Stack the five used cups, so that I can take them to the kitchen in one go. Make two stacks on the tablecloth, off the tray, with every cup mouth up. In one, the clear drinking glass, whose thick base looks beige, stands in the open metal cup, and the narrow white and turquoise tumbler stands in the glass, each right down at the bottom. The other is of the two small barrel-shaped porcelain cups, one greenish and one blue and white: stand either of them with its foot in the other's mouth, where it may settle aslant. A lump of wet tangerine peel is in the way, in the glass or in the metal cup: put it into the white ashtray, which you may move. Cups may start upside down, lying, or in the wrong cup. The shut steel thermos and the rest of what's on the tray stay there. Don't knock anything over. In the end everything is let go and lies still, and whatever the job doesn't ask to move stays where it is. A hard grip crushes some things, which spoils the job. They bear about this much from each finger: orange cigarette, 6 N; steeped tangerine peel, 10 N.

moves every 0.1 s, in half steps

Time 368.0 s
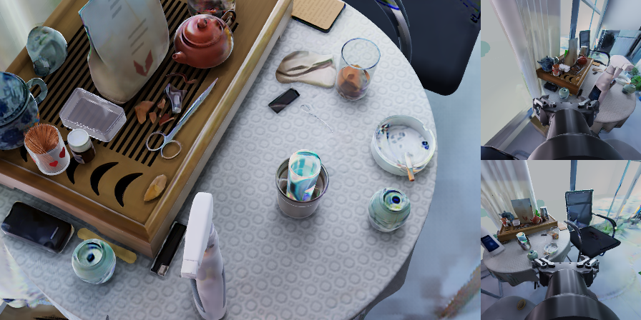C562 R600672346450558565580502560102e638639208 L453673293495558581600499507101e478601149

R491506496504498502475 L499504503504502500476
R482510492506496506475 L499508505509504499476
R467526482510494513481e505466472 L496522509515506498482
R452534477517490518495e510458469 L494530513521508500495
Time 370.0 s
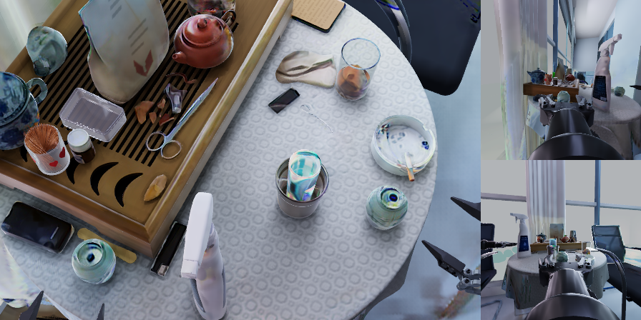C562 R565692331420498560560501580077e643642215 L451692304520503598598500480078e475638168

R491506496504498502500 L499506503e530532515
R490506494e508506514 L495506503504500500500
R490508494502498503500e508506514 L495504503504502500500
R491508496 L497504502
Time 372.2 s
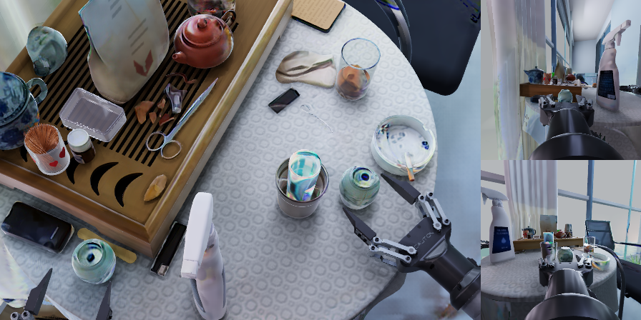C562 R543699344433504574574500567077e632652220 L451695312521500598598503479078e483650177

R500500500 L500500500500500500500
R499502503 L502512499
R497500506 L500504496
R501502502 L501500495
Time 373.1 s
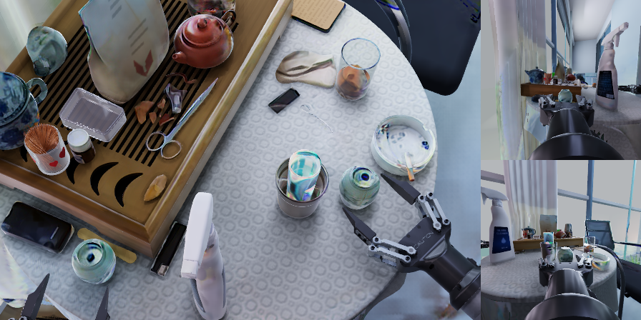C562 R543699344433504574574500567077e632652220 L451696311521500598598502479078e482649176

hold
hold
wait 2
L500500500493498500500
L500498500488494500500
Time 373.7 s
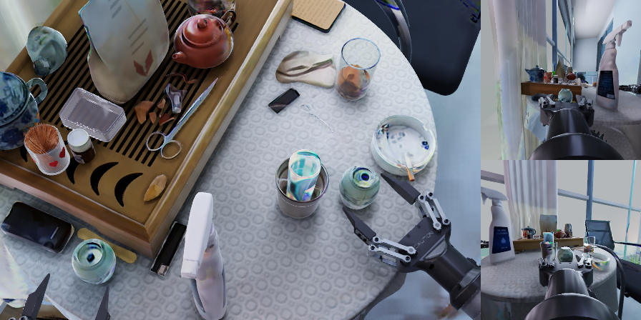C562 R543699344433505574574500567077e633652221 L451696311519504598598501481078e484649175

Re541498527 L504494500487486501500
Re550496536 L508496502486478499500
L518496503490470499500
L519494505494466501500
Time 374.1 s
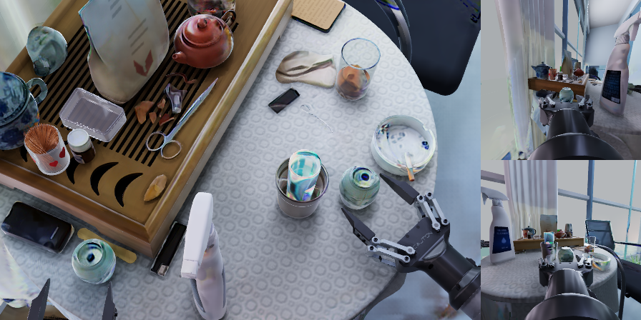C562 R543699344433504574574500567077e638652224 L451697311501513599600501499078e494646170

Re534496527 L521500509499466498500
Re541496532 L517502513502468499500
R498502501 L509512520507470500500
R499504505 L505516525513472502500e523520524
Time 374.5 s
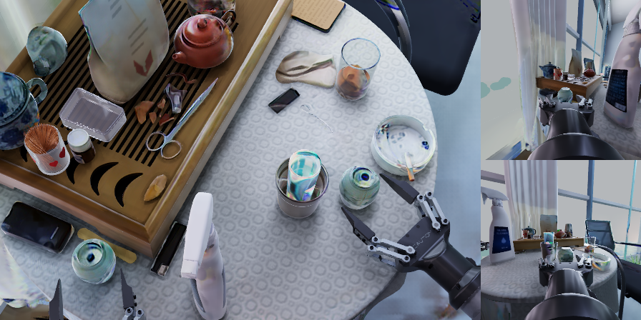C562 R543699344433504574574500567077e641652227 L453698314477510597597501523078e510649171

R498508513 L501518525510480501500e479516516
R497508515e518506531 L503522521504492500500
R495508512e521504532 L498512517
R498508508 L497510511e464502502
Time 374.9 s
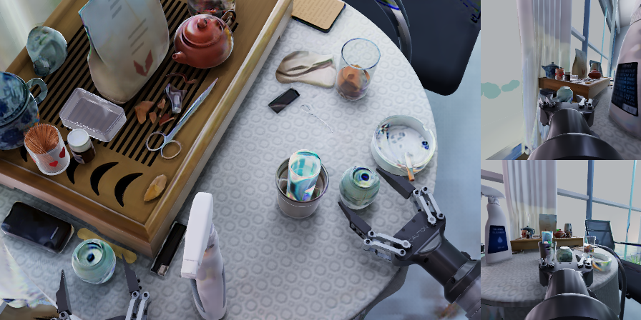C562 R542700347433504574574500567077e642653230 L453700319471506595596500529078e507652175

R500506504497500499460 L498506504500500500460e465496495
R502502503497500499460 L501504502500502500460
R501500502500500500460 L502504499499500498460
R500500500500500500460 L502502499500500500460
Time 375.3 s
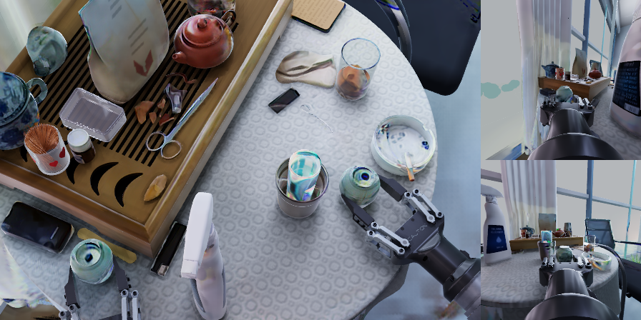C562 R542701347433505574574500567054e642653231 L453701319471506595596500529054e503651174

R500500500500500500460 L502502499500500500460
R502500499500500500460 L502502499500500500460
R503488501 L502490499497502499490
R501478502499500498490 L500478500495504499490
